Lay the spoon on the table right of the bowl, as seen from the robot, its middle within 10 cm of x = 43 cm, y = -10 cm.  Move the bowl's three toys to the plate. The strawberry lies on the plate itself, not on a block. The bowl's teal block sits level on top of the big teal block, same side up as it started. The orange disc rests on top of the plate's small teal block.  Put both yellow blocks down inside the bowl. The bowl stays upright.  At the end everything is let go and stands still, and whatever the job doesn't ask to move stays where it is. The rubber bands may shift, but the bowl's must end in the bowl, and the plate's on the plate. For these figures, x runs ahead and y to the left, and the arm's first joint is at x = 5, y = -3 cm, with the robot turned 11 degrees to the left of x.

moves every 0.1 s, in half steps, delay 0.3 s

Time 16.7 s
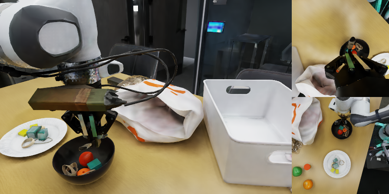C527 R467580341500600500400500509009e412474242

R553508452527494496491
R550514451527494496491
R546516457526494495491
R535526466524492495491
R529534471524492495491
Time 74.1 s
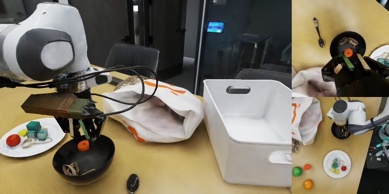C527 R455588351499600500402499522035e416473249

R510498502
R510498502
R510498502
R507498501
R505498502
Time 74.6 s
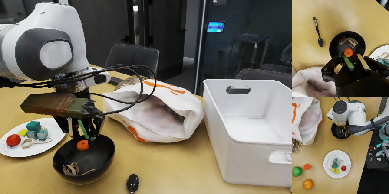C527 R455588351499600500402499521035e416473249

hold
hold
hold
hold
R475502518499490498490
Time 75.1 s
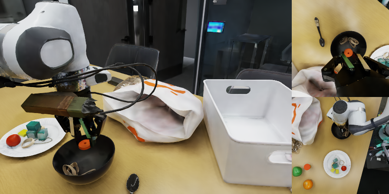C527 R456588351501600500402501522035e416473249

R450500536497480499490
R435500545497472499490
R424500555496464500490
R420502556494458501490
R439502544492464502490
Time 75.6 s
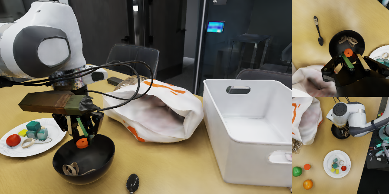C527 R453588353502600500402502518035e415473250

R437502544490460502490
R435500545490456502490
R450500534491464504490
R442498536490460502490
R436498538488456503490
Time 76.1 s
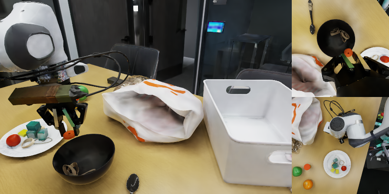C527 R440588363504600499400504498035e415473257

R426498545486448504490
R420498552486446504490
R418498555486446504490
R416500556486446504490
R440500541487460506490
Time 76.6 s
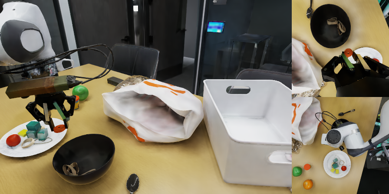C527 R428587371505600496404504473035e415473264

R441500540487460506490
R439498544489458505490
R449498537489464505490
R445502534491468504490
R449506532491470504490
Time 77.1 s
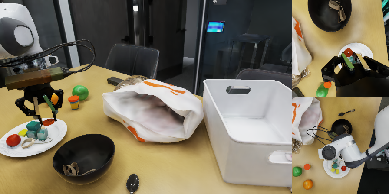C527 R415587381507600493415502447035e413475274

R453514528491472504490
R459520525491474504490
R466530522491474504490
R469540519493476503490
R480530514495480503490
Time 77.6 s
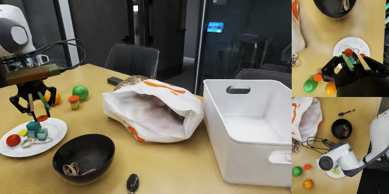C527 R406588386507599492424500435035e412477281

R484532509496486502490
R489530509499490503490
R491530509501492502490
R493530508501492502490
R494528505501492502490
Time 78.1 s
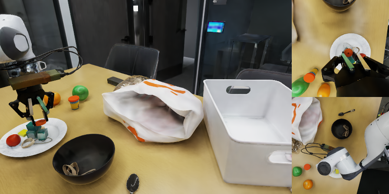C527 R402595388507599488429497430034e411480287

R493524503501492502490
R493520503501492502490
R495516498500492500490
R495516494498492501490
R494512492498494501490
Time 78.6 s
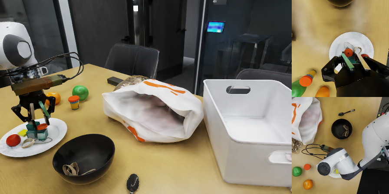C527 R402599389506599488430496429034e411481290

R495510494499494503490
R496506495501494502490
R494504496501494502490
R494502496501494502490
R494502496501494502490
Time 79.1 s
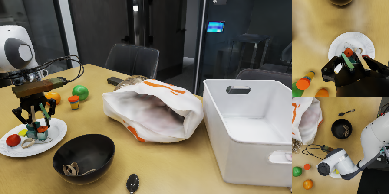C527 R402602389507599487430495429034e411482291

R496502495501494502490
R498502496
hold
hold
hold
hold
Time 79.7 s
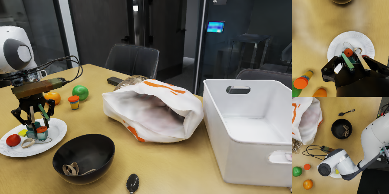C527 R401602388507599487432495427034e411482291

R498498496
R497498497
R497498497
R497498497
R497498499
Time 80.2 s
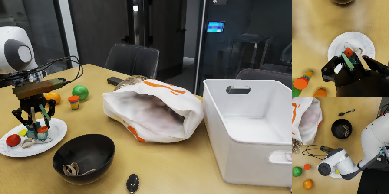C527 R401602388507599487432495427034e411482291

hold
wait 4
R500500500500500500524
R500500500500500500524
R500500500500500500524
R500500500500500500517
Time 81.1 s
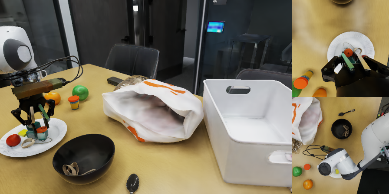C527 R401602388506599487432495427034e411481291

R500500500500500500508
hold
hold
hold
hold
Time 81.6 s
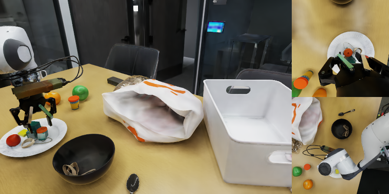C527 R401602388506599488432495427059e411481290

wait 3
R499480503504506500500
R496462506508510503500
R493454510511514504500
R490452511512518503500
R484462514512520503495
R481472515512520503495
R472482521512522503492
R465486525512522503495
R454492534514526507489
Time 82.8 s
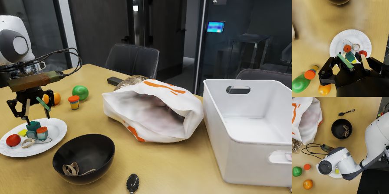C527 R400594391503600494428498431055e411479287

R449498539515528509492
R455500536514526507495
R460506532511524506500
R464510527509520505500
R468514526507518506500
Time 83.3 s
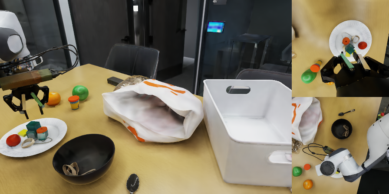C527 R393591396498600503420500440041e410479285

R471516524504514505500
R473516523504512505500
R476516520502512504500
R476516520502512504500
R478516519501510502500
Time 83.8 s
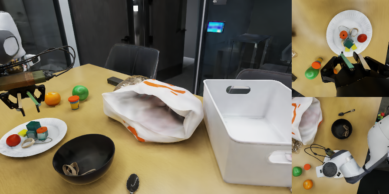C527 R389591400495599509415501448041e409479286

R482518517501508502500
R483518516501508502500
R486516513501506502500
R488514512500506500500
R489512509
